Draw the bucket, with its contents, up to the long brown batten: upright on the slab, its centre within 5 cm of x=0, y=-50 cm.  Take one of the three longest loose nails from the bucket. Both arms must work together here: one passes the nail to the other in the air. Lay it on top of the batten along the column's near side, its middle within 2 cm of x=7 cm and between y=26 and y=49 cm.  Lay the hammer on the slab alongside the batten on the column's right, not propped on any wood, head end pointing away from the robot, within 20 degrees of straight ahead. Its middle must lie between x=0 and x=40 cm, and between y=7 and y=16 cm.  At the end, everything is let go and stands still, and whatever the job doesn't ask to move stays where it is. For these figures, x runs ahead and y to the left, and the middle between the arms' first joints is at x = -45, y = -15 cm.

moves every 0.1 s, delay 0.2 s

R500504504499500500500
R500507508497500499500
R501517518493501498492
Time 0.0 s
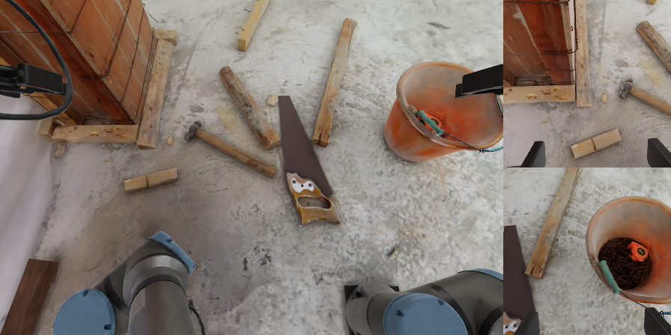C566 R596593323502588548600499497087 L410596327505589545600496498088

R502523526490501498492
R503534538486502497483
R502539544484502497490
R502545549482502496482
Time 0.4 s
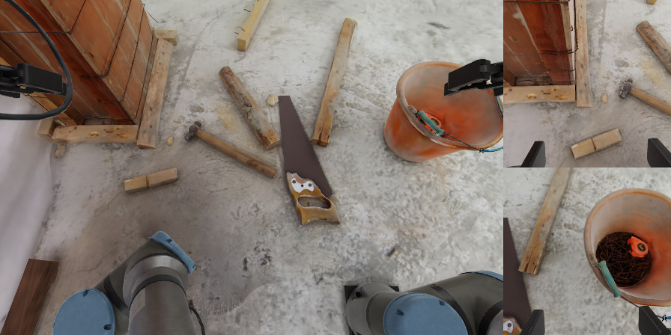C566 R597600330504592539600497496080 L410596327505589545600496498088

R503545549482502496491
R503546549482502496486
R503546548484502496494
R503541541487501497494
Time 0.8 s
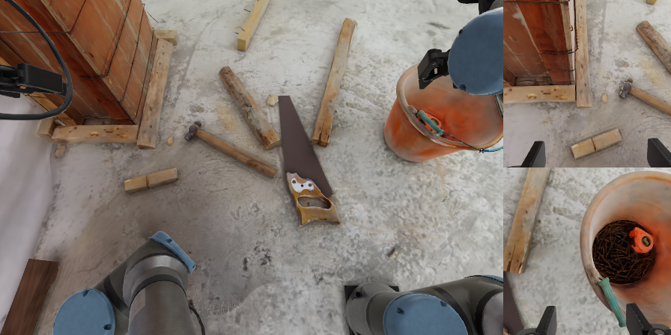C566 R598616347509598518600491495062 L410596327505589545600496498088

R502535534490501497500
R502523522493501498500
R501515515496501499500
R501506507
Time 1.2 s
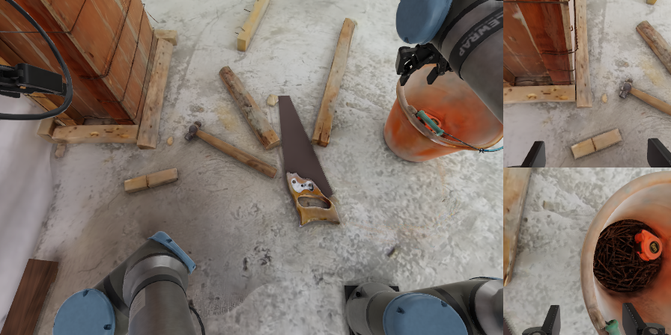C566 R598630361513599502599487495056 L410596327505589545600496498088

R501503503
R500500501
hold
hold
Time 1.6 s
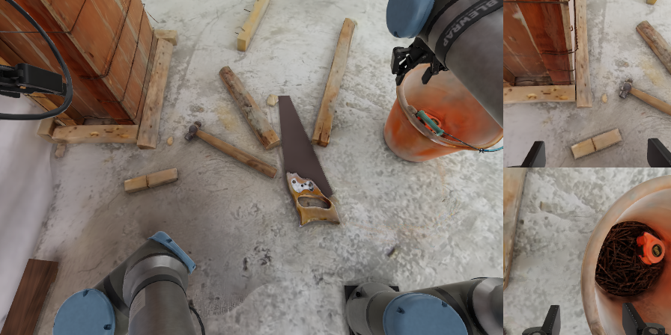C566 R599633364514599499599486495056 L410596327505589545600496498088

hold
R501504500
R501508500
R503521498500499500500
R504530497499498500500
R505536497
R505535499
R504527499
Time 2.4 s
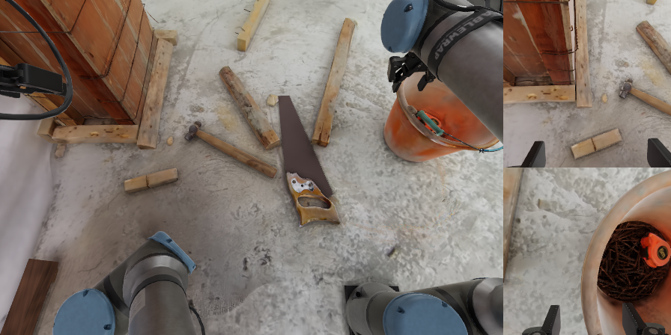C566 R600640363514599499599486496056 L410596327505589545600496498088

R503519499
R502508499500500500460
R501504500500500500460
R501501500500500500460
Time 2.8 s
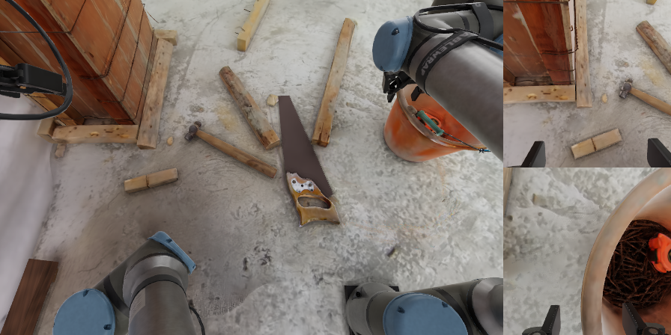C566 R601649363514599499599486497056 L410596327505589545600496498088

R500501500500500500461
R500500500500500500476
R501500500500500499481
R501500500500500499481
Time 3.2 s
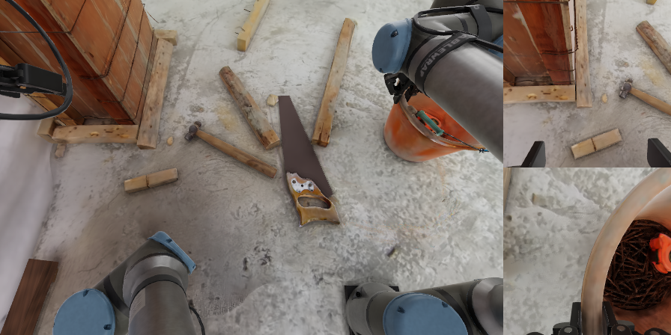C566 R601650363514599499599486497019 L410596327505589545600496498088

R499499498500499500481
R497498496500498500490
R492496489500495500490
R487495485500493500490
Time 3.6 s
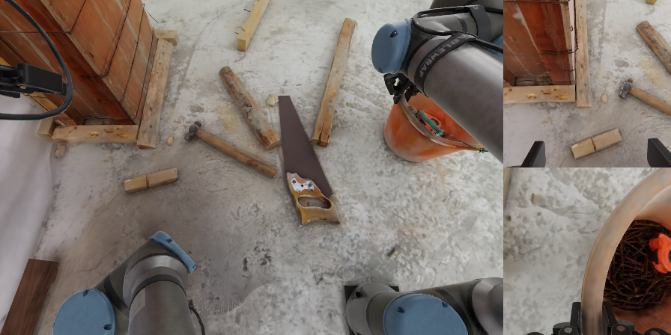C566 R601650363514599499599486497019 L410596327505589545600496498088

R480495478501489500490
R476497475501488500490
R470498469501486500490
R468497467500486500490
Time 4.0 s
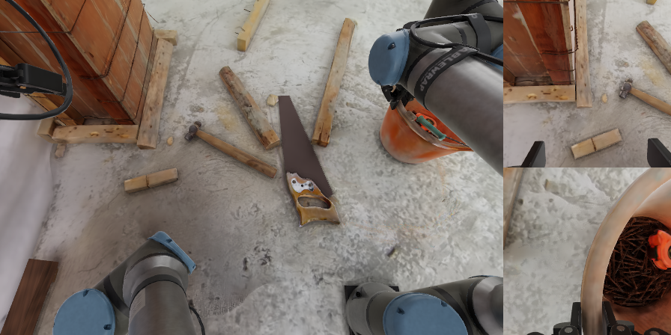C566 R597649358514599500599486504019 L410596327505589545600496498088

R465497466500486500490
R464497466500487500490
R463499468501489501490
R462498468501490501490
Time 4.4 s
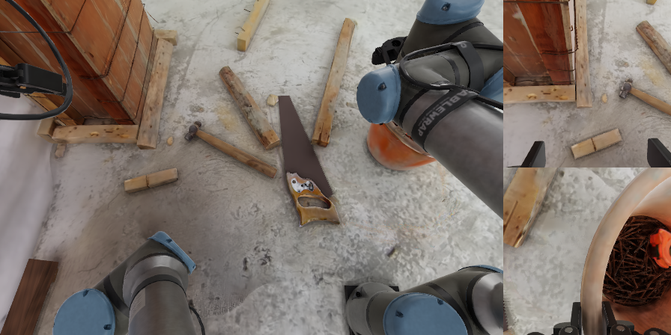C566 R585649345514599503596486523019 L410596327505589545600496498088

R464499471501492501490
R466498473500493500490
R473499479500495500490
R477499483500496500490
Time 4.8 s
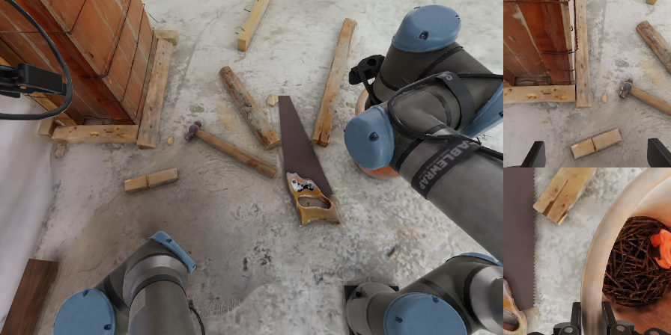C566 R572649334513599505593486535019 L410596327505589545600496498088

R485499490
R489499493
R495498497
R497499498
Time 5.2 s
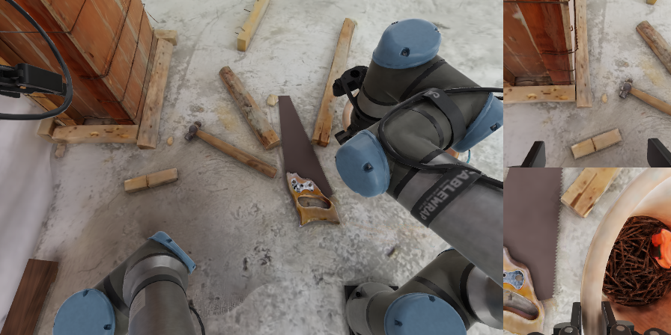C566 R565649328513599505591486539019 L410596327505589545600496498088

hold
hold
R499499500500499500523
R499498500500499500523
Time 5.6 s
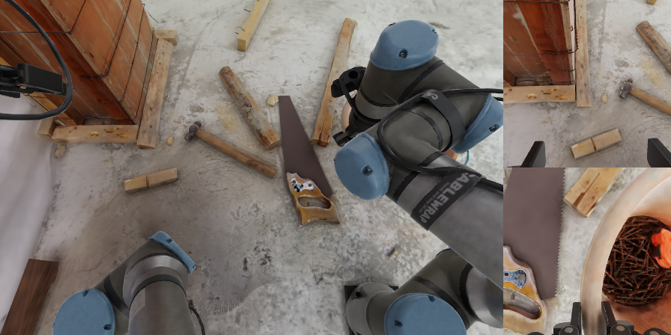C566 R564649328513599505591486539019 L410596327505589545600496498088

R499492500500499500523
R498487499500500500515
R498472499500501501500
R498462499500502501500
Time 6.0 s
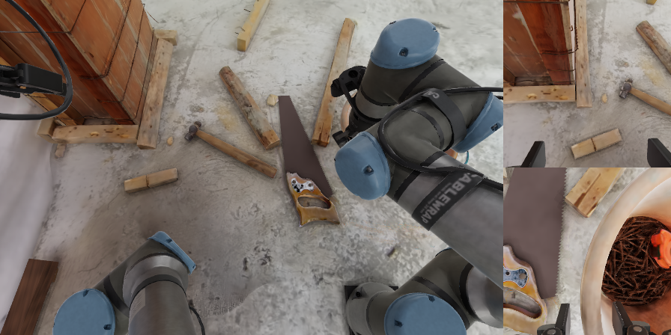C566 R563648328513599505591486540039 L410596327505589545600496498088

R510463503500509504494
R521474506499515506494
R540490511499526511484
R549498515498531514490
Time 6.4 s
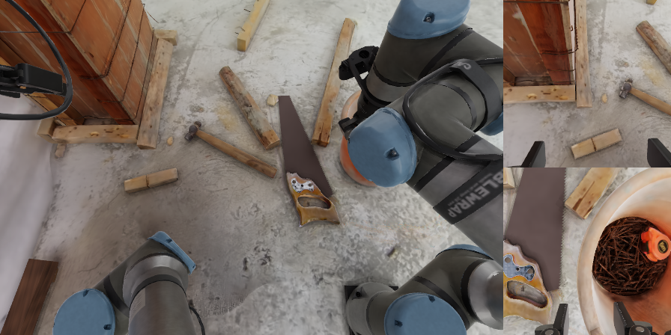C566 R564636328510599505593489534039 L410596327505589545600496498088

R553504516498533515483
R548503515498529513492
R533502511499521509491
R523502508499514506500
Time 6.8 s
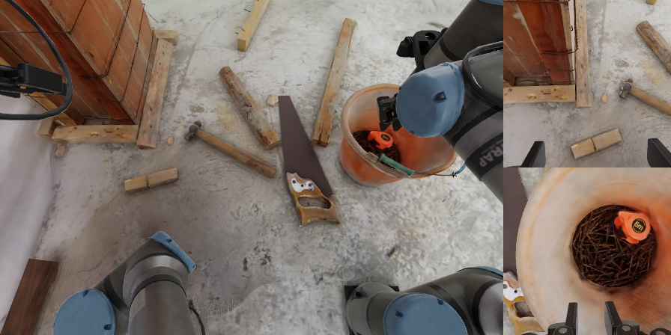C566 R581634333495600501600505498022 L410596327505589545600496498088

R509501503500506502500
R505501501
hold
hold
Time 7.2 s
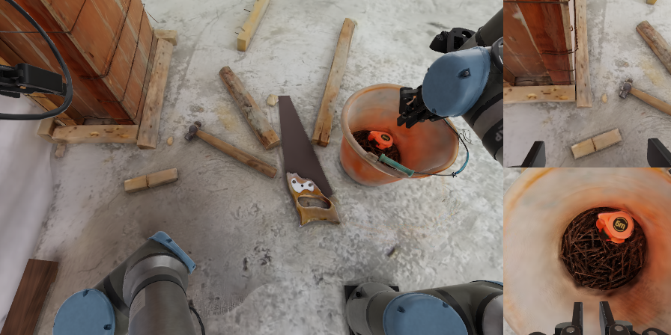C566 R589635335488599502597512481017 L410596327505589545600496498088

hold
R499507500
R498514501
R495531501
R493544501499500499500
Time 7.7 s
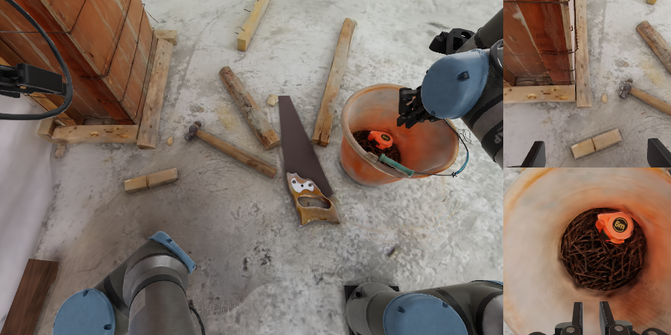C566 R589636335488599503597512481017 L410596327505589545600496498088

R491562501
R491570502
R492568501
R493560500
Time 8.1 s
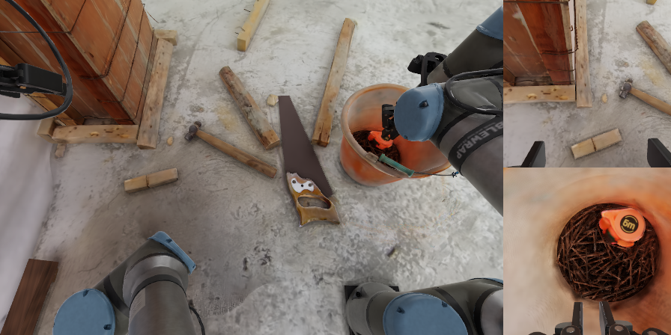C566 R586653336489599502598511481017 L410596327505589545600496498088

R496541500
R497528500
R499512501
R499505500
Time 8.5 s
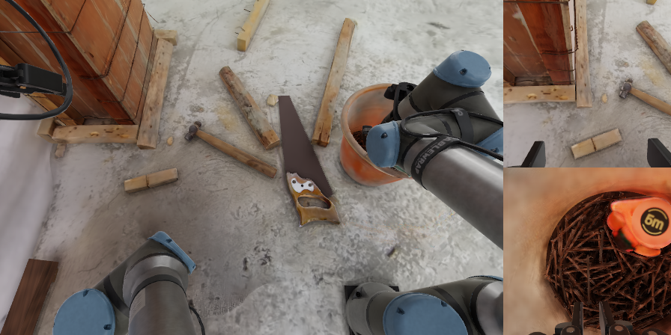C566 R584671336489599502598511481017 L410596327505589545600496498088

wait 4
R499505500
R499511500
R498521500
R497528500500500501500
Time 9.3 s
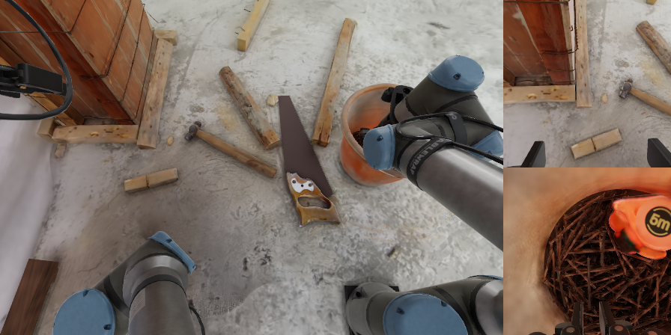C566 R584675336489599502598511481017 L410596327505589545600496498088

R497526500
R497521499
R499512499
R499508499
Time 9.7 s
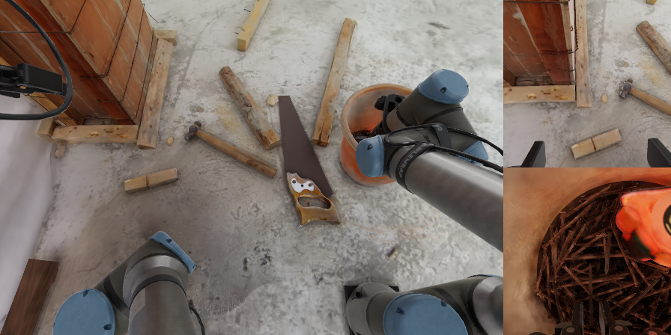C566 R583683336488599502597512481017 L410596327505589545600496498088

R500503500500500500483
R500502500500500500483
R500502499500500500484
R500501499
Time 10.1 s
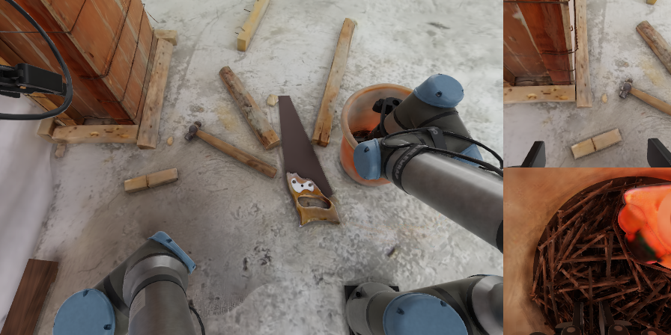C566 R582686336488599502597512481009 L410596327505589545600496498088

hold
hold
R501494499 L506502501502503501500
R501488499 L511504502503506501500
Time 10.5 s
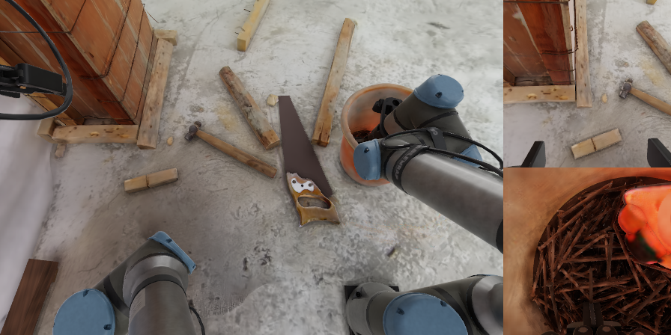C566 R582686336488599502597512481002 L410596327505589545600496498088

R503469499 L527510504508515502493
R505454500 L539513506511521503493
R507434500501498501499 L556519508516530505486
R507427499500496501499 L564521510518535506492
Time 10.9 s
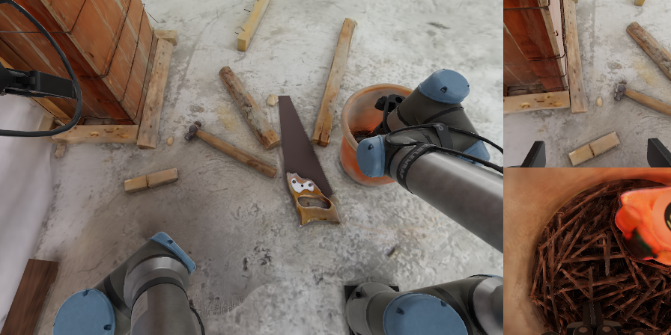C566 R583680335489599502598511481001 L416598328509586550599498487084

R504421499499488502499 L569524510519538506486
R500422499499482503499 L570524510519538506493
R486434500498474505499 L570524510519538506486
R475447501498472505499 L570524510520538506492
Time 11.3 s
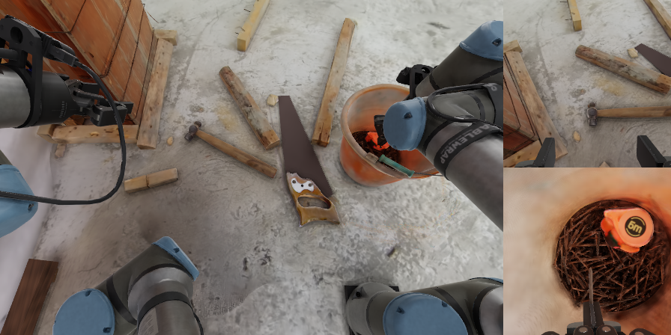C566 R585654335487599500599513490001 L438606331527575560584512447070

R452471503497466505499 L569525510520538506485
R438485505497463506499 L570526509520538506492
R425498506496459507499 L570525508519538506485
R424500506496459507499 L570525508519538506493
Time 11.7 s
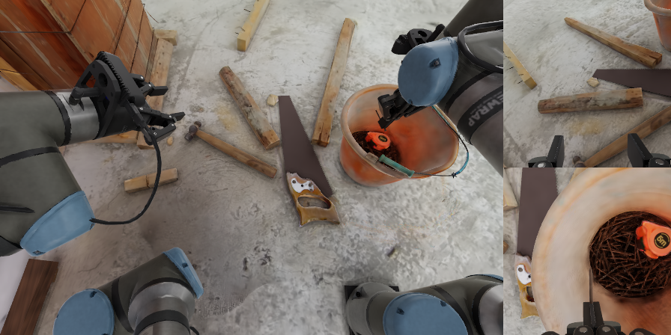C566 R574636336483598491595519526001 L464614335551563559550535420055

R422502506497459506499 L569525508519538506486
R422502506497460506499 L569526508519538506493
R430501506497464506499 L561522507517533505488
R438501505497468505499 L553519507515529504495
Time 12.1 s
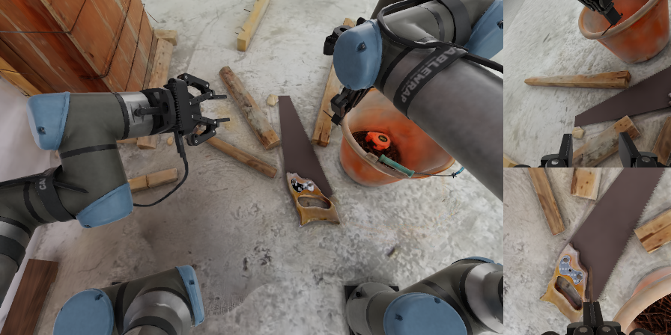C566 R550636337482596479572527564001 L486622337569556546511554417044

R458501504498478504499 L535512504510519503493
R471501503499485502499 L524508503507513502500
R489501501499494501499 L510503501503505501500
R495500500 L505502501502503500500
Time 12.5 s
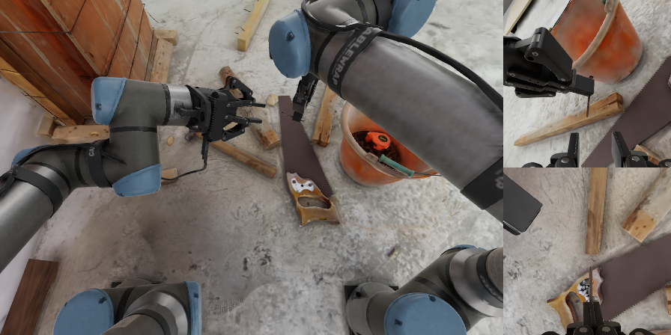C566 R526637339487594469537533586001 L506630340581553527478569431031

hold
hold
hold
hold
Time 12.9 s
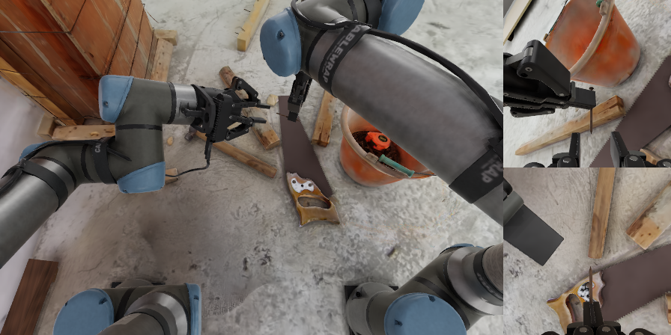C566 R524637339488594468534534588001 L508631340581552525475571434030

L504502502
L509505504
L519511507
L525515509
L523514507
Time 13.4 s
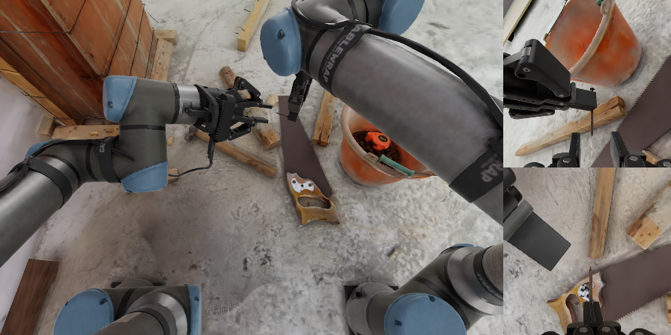C566 R524637340488594468534534588001 L510632341581552525475571434030

L517511506
L508505503500500500470
L504503502500500500470
L500500500500500500471
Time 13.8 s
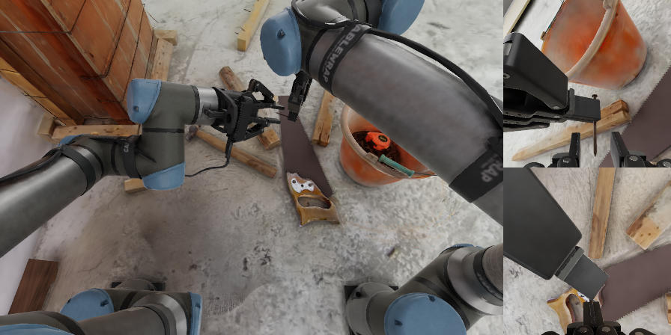C566 R524637340488594468534534588001 L517636343581552525475571434029

L500500500500500500488
hold
hold
R500500500500500500529
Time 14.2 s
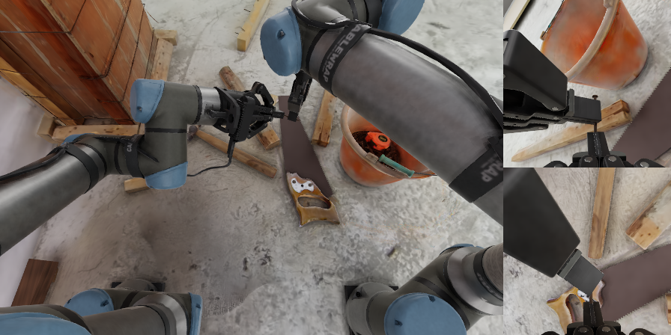C566 R524637340488594468534534588001 L518637343581552525475571434003

R500500500500500500529
R504495500500500500528
R509490500500500500516
R523479499500500500507 L494500502
